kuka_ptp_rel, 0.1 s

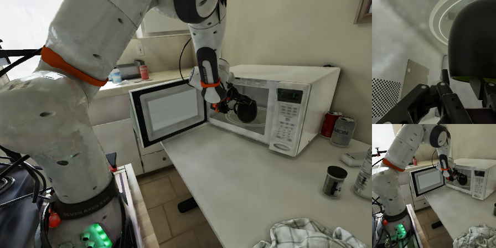R joints -3 41 32 -104 -119 133 117, 729 257 166, 83 -17 -53, 12 98 -13, 35. Camera 92 -384 468, 36 84 -42, 90 -43 -9

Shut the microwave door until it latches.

PTP_REL {A1 -0.80, A2 -3.32, A3 1.13, A4 -3.20, A5 2.55, A6 0.72, A7 0.55}
